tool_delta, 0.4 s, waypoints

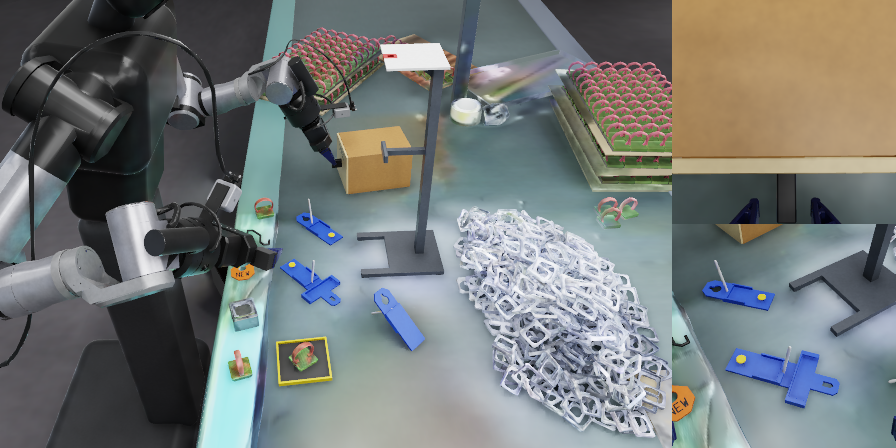R -153 691 803, 41 50 76, 88 0 -48, 103. L -16 883 1368, 48 87 10, 20 0 -98, 27. Camera 962, -1 63 78, 100 1 0

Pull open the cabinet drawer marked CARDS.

R500500500 L501501516500500500499
